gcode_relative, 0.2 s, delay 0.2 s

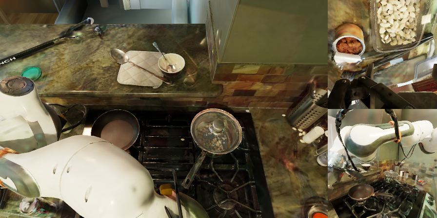R 473 502 210, -10 45 -89, -97 15 19, 87. Camera 230 0 875, 54 4 -84, 6 -100 -1

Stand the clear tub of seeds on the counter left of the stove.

G91 G1 X-0.3 Y0.1 Z0.4 A0.0 B0.0 C0.0 S87.6
